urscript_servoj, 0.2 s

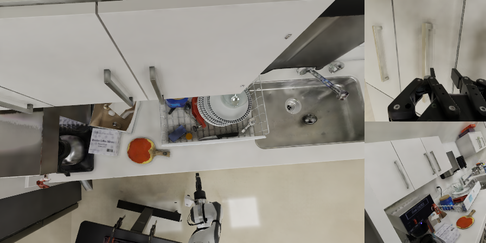R joints -59 79 16 -87 98 141 -79, 545 -320 -206, 81 23 -54, 52 14 84, 39. Camera 670 -182 1167, 16 3 -99, 19 -98 1
servoj([-1.0303, 1.3706, 0.2864, -1.5251, 1.7149, 2.4658, -1.3769])
rq_move(143)

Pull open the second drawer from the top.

servoj([-0.9586, 1.4882, 0.2743, -1.3664, 1.7129, 2.5256, -1.3324])
rq_move(145)
